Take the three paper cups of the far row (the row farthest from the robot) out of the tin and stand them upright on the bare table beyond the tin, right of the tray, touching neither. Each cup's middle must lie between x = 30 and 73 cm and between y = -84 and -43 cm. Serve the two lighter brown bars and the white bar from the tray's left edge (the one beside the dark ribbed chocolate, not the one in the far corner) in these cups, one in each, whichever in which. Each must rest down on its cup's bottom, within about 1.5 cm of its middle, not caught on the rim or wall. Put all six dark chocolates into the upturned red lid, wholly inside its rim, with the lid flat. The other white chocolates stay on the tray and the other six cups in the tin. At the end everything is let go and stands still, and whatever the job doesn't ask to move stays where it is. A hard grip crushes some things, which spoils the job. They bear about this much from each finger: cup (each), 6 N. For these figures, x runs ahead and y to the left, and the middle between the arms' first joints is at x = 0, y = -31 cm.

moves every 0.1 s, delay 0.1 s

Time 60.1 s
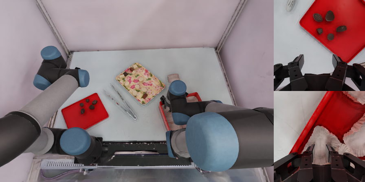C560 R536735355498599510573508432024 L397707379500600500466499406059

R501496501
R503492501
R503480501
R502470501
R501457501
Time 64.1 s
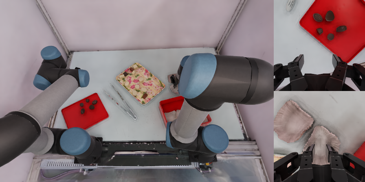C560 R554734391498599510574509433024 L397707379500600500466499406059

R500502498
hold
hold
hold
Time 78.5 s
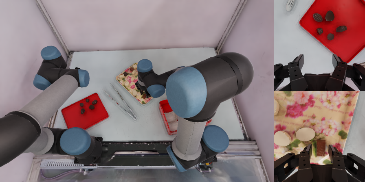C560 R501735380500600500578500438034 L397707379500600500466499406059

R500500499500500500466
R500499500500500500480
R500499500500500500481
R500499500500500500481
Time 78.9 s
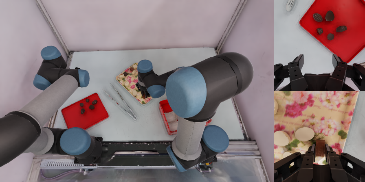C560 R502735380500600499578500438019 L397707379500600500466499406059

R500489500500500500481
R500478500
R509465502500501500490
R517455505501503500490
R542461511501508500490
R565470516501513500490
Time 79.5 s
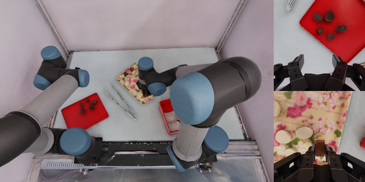C560 R506727380500600499577499436019 L397707379500600500466499406059

R587481521501518500490
R603490523500522500490
R612495524500524500490
R618497524500526500490
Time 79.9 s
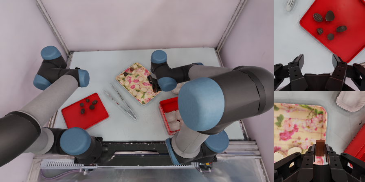C560 R525723385500600499567500426019 L397707379500600500466499406059

R620498524500526500490
R621498523501526500490
R618499523501523500490
R615499522501521500490
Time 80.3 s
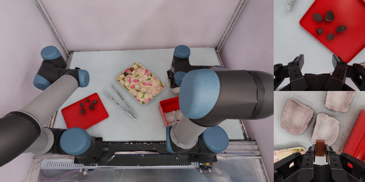C560 R553723392500600499549500413019 L397707379500600500466499406059

R596499518500515500490
R578499515500510500490
R553499510500505500490
R533499507
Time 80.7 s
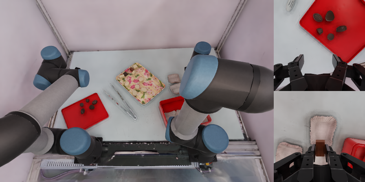C560 R576723396499600499539500408019 L397707379500600500466499406059

R518499504
R510499503
R505498502
R504498502
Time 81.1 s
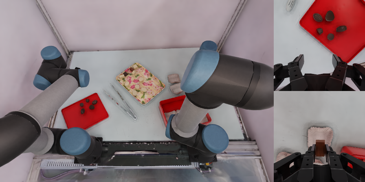C560 R579723396499600499538500408019 L397707379500600500466499406059

R502499502
R502499502
hold
hold
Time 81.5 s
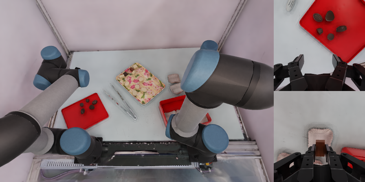C560 R580723397499600500538500408019 L397707379500600500466499406059

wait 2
R499508499
R499516499
R499527499
R499535498
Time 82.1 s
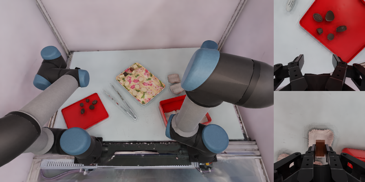C560 R580726397500600500538500408019 L397707379500600500466499406059

R499533498
R499530498
R499521498
R499514498
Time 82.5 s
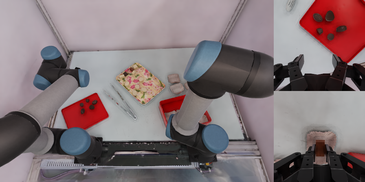C560 R580732397500600500538500408019 L397707379500600500466499406059

R499508498
R499505498
R499503498500501500514
R499502498500501500507
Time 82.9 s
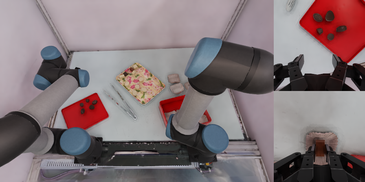C560 R580734397500600500538500407019 L397707379500600500466499406059

R499502498500501500507
R499501498500500500507
hold
hold
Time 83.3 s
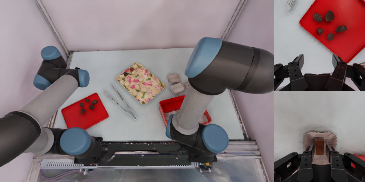C560 R580735397500600500537500407026 L397707379500600500466499406059

hold
R500489501
R500479501
R492465503
R484454505
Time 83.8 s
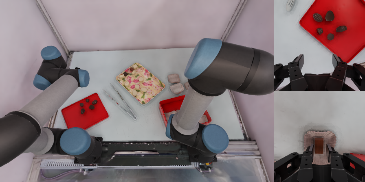C560 R580732396499600499538500407026 L397707379500600500466499406059

R461460510500501499490
R440469514501501499490
R418480518501502499490
R402488521
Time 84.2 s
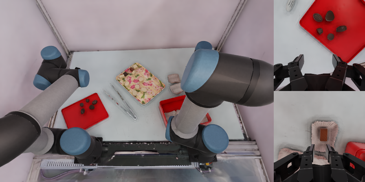C560 R569724398500600499537499407016 L397707379500600500466499406059

R392493523501503500500
R386496524
R384497524
R382498524500503500500
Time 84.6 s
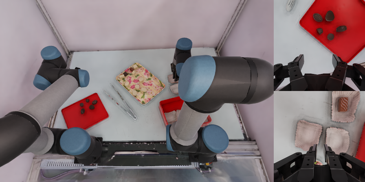C560 R540722404500600500535500406016 L397707379500600500466499406059

R381498523
R380499523500503500500
R380499523
R380499523500503500500
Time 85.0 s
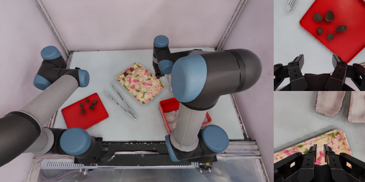C560 R516722409500600500533500406016 L397707379500600500466499406059

R380499523
R380500523
R384500522500502500507
R387500521500502500507
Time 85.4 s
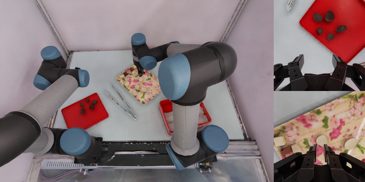C560 R487722414500600500531500405016 L397707379500600500466499406059

R407500517500501500507
R425500514500501500506
R450500509
R469499506
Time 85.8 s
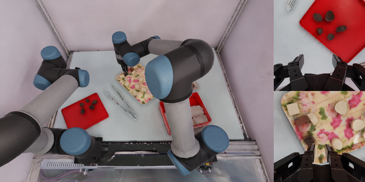C560 R465722418500600500530500405023 L397707379500600500466499406059

R483499503
R491499502
R495499501
R497500501
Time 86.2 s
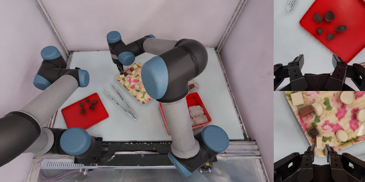C560 R462722419500600500530500405023 L397707379500600500466499406059

R498500501
hold
hold
hold
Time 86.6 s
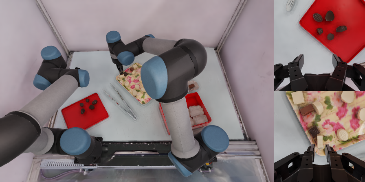C560 R462722419500600500530500405023 L397707379500600500466499406059

hold
R500507500
R500514500500499500500
R500524500
R501532500
R501531499
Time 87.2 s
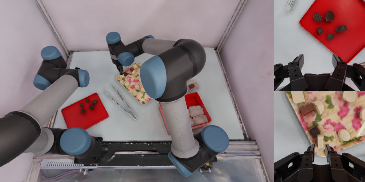C560 R461727419500600500531500405023 L397707379500600500466499406059

R501527499
R501520499
R501513499
R501508499
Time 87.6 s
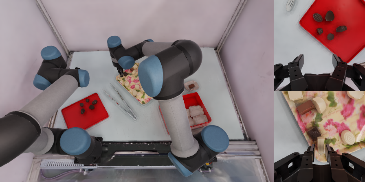C560 R461731420500600500531500405023 L397707379500600500466499406059

R501506499
R501503499500500500477
R501502499500500500477
R501501499500500500477
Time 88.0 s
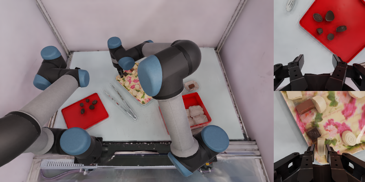C560 R462733419500600500531500405017 L397707379500600500466499406059

R501500499500500500479
R501500499500500500487
R501500499500500500487
R501491499499500500487
R501482499
R501468499
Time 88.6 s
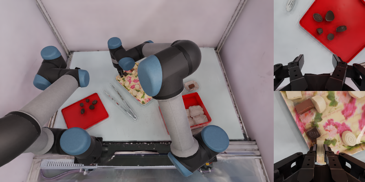C560 R462732419500600499531499405013 L397707379500600500466499406059

R500454501
R506457500
R512465499
R532475492
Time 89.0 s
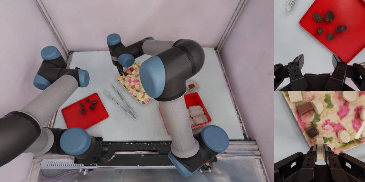C560 R463725418501600499531499405013 L397707379500600500466499406059

R551483486
R572489479
R587492474
R596493470
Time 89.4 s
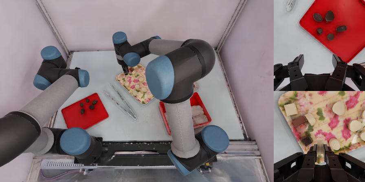C560 R476722415501600499531499405013 L397707379500600500466499406059

R602494468
R604495467
R605495466
R606496466
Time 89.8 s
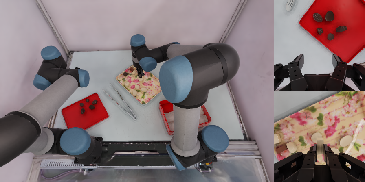C560 R500721407500600499531499405013 L397707379500600500466499406059

R606496466501501501490
R606496466
R606496465
R602497467
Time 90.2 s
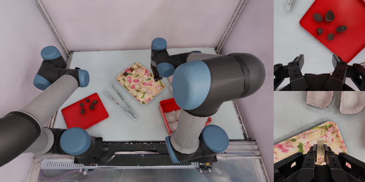C560 R529721398500600499531499405013 L397707379500600500466499406059

R597497468
R580497474
R563497479
R541497486
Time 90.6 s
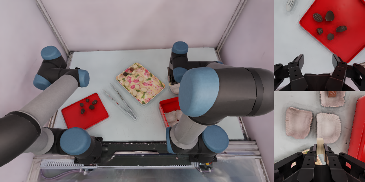C560 R548721392500600499531499405013 L397707379500600500466499406059

R525497492
R513497496
R507497499
R503497500
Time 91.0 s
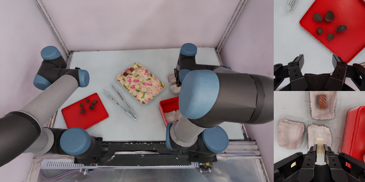C560 R554721390500600499530499405013 L397707379500600500466499406059

R502497501
R501498501
hold
hold
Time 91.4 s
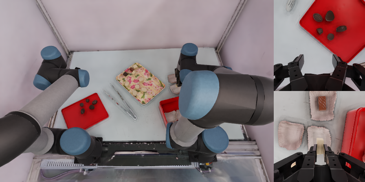C560 R555720390500600499530500405013 L397707379500600500466499406059

hold
R500508500500498500490
R500517500500496500490
R500528500500496500490
R500538500500497500490
R500537500
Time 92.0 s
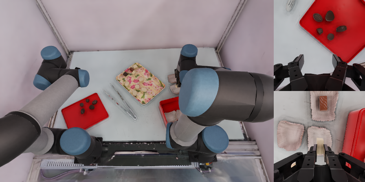C560 R555726391500600500533500406013 L397707379500600500466499406059

R500533499
R500523499
R500515499
R500509499
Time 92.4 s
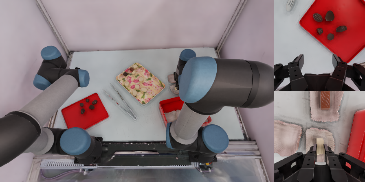C560 R555731391500600500533500406013 L397707379500600500466499406059

R500506499
R500505499500500500514
R500504499500500500508
R500502499500500500508
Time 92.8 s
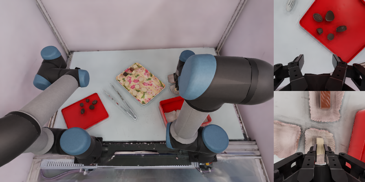C560 R555732391500600500533500406013 L397707379500600500466499406059

R500501499500500500508
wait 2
R500490501
R499480501
R491469506500494500500
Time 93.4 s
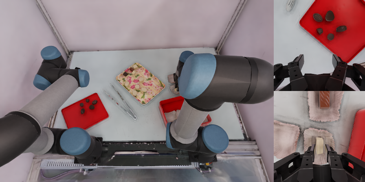C560 R555732390500600500533500406021 L397707379500600500466499406059

R484459512500487500500
R463465524500471500500
R445473535501457500500
R426483545501441500500
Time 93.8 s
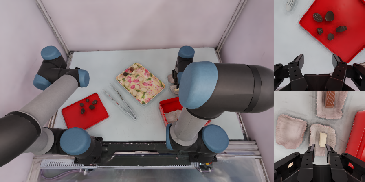C560 R550724393500600499547499412021 L397707379500600500466499406059

R414490552501429500500
R406494557501419500500
R401497559500413500500
R399498560500410500500
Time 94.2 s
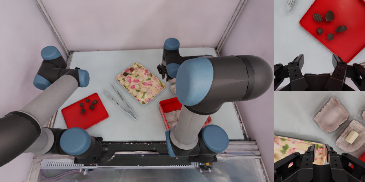C560 R529722406500600500589500454021 L397707379500600500466499406059

R398499560500410500500
R398499559500413500500
R398499559501417500500
R401499557501429500500
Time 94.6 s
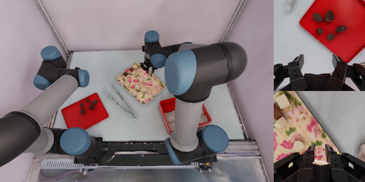C560 R505722420500600499597500526021 L397707379500600500466499406059

R404499555501440500500
R421499545500458500500
R436499536500474500500
R457499523500486500500
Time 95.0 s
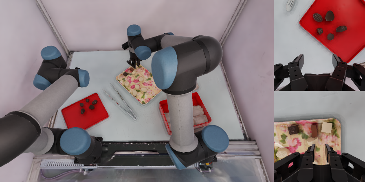C560 R483722433500600500574500568021 L397707379500600500466499406059

R474499514500493500500
R485499507500497500500
R492499504
R495499502
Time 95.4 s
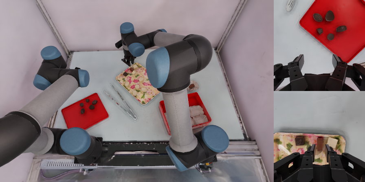C560 R478722436500600500571500570021 L397707379500600500466499406059

R497499501
R498499500
hold
hold
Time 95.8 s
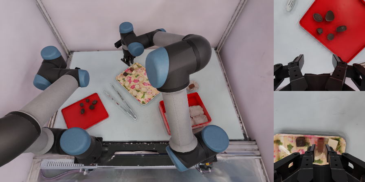C560 R478722436500600500571500571021 L397707379500600500466499406059

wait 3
R501508500
R501515499500499500500
R501526499
R501535499
R501534499
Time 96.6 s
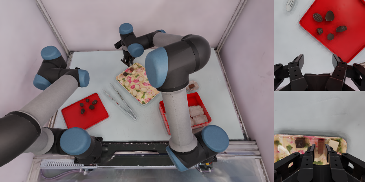C560 R477727436500600500570500571021 L397707379500600500466499406059

R501531499
R501522499
R501515499
R501510499
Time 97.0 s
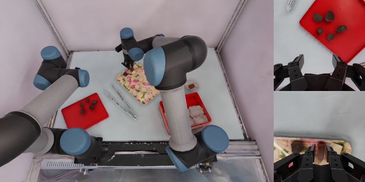C560 R477732436500600500570500571021 L397707379500600500466499406059

R501507499
R501504499500500500478
R501501499500500500478
R501499499500500500478
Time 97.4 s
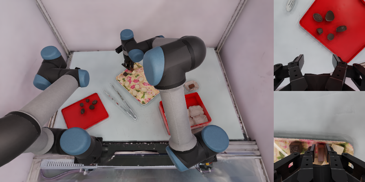C560 R478734435500600500570500571020 L397707379500600500466499406059

R501498500500500500480
R500498500500500500487
R500498500500500500487
R500498500500500500487
R500498500
R500498500
R500498500
R500498500
R500498500
R500498500
R500498500
R500498500
R500489500
R500479500
R500465500
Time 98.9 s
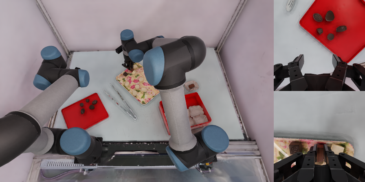C560 R478733435500600499570501571013 L397707379500600500466499406059

R500453501
R508458499501497500490
R516467496501494500490
R538478489501486500490
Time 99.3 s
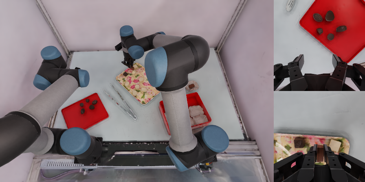C560 R479725434500600499569501572013 L397707379500600500466499406059

R559486481501478500490
R579491474501469500490
R593493469501463500490
R602495465501458501490
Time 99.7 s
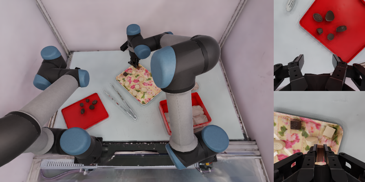C560 R493723430500600499554501584013 L397707379500600500466499406059

R607495463501455501490
R609496462501455501490
R609496461501455500490
R606497462501460500490
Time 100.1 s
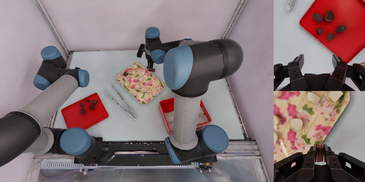C560 R523722420500600499514501599013 L397707379500600500466499406059

R602497463501464500490
R585497470501475500490
R568497476501484500490
R545497485501491500490
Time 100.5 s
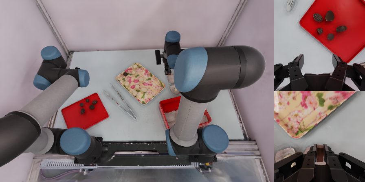C560 R544722412500600499491501600013 L397707379500600500466499406059

R527497491501496500490
R515497496
R507497499
R504497500
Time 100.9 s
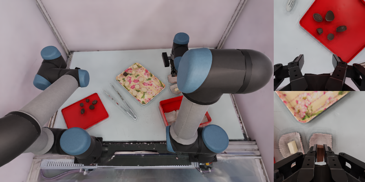C560 R549722411500600499488501599013 L397707379500600500466499406059

R502497501
R501497501
R501498501
hold
